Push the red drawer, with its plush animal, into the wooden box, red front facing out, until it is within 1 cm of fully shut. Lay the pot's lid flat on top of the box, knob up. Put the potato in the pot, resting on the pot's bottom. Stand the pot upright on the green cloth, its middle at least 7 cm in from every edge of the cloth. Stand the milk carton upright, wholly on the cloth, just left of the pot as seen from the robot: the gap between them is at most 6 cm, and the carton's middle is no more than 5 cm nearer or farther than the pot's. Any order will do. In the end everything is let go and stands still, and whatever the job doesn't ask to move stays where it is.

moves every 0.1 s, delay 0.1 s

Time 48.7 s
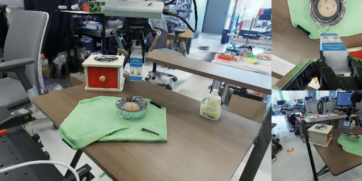C524 R502538396503598517402500518038e440415303

R438518492500504501490
R457525490500503501490
R474530489499503500490
R488533489499503500490
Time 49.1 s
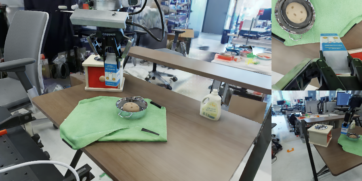C524 R484546397503598518402499522038e435413305

R495536491
R496535492
R494532492
R494521494
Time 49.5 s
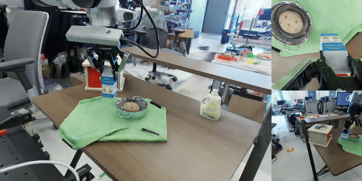C524 R483555395504598517403499523038e437416308

R495511495
R496502497
R497498497
R497497497
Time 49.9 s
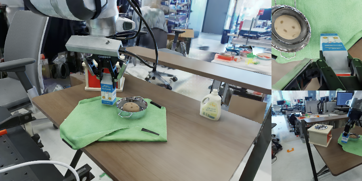C524 R483560394503598517403499523038e439418309

R497497497
R497497497
R497497497
R497497496
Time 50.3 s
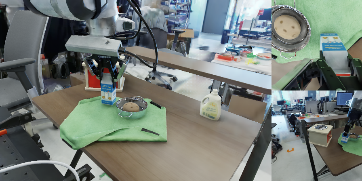C524 R482560394503598517403499524038e439418309

R497497496
R498497497
R499498498
hold
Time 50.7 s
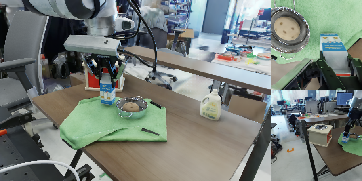C524 R482559393503599517403499524038e438417309

hold
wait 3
R500504501
R501507502
R501507502500501500531
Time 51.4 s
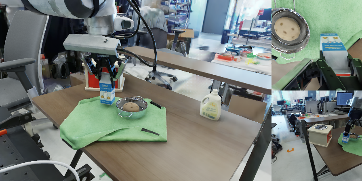C524 R482559393503599517403499524038e438417309

R501507502500501500531
R501507503500500500531
R502507503500500500524
R501493502500500500515
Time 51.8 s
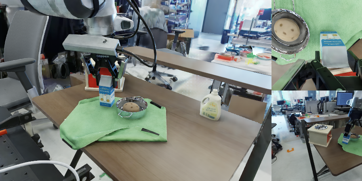C524 R481559393503599516403499524061e438417309

R501479502501500500507
R501461502
R500446501
R499432498499500501515
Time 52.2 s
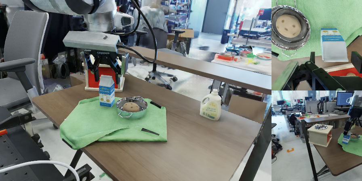C524 R482555394505598518403500524068e436415307

R497424495499500502514
R496431493499499502519
R495443493499499502510
R494465493499498502506
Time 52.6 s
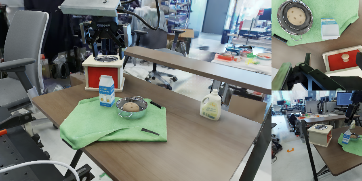C524 R483535395506598518403501526086e429408300

R494483494499498503500
R494495495499498503500
R494500495499498503500
R495500496499498503500
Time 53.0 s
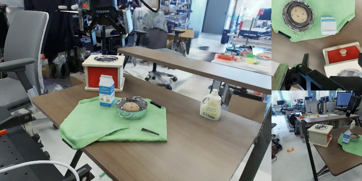C524 R483529394506598517403502526089e425405297

R495499497500498503500
R497498498
R498498499
R499498499
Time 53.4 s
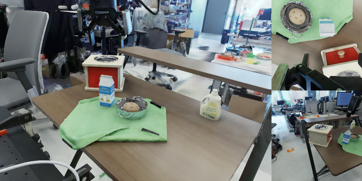C524 R482529394504598517403499525089e425405297

R499498499
R499498500
hold
hold
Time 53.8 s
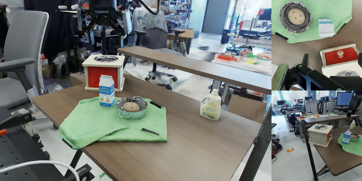C524 R482529394503598517403499524089e425405297

hold
hold
hold
hold
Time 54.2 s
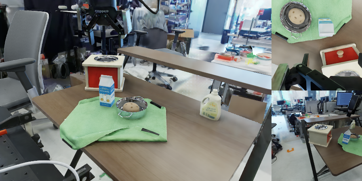C524 R482529394503598517403499524089e425405297

hold
hold
hold
hold
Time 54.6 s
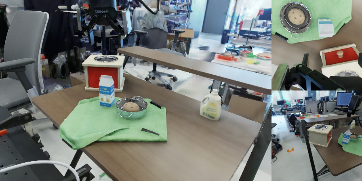C524 R482529393503598517403499524089e425405297

hold
hold
hold
hold
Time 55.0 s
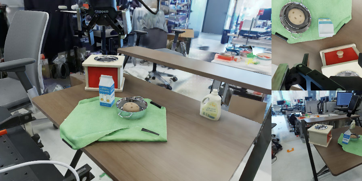C524 R482529393503598517403499524089e425405297

done
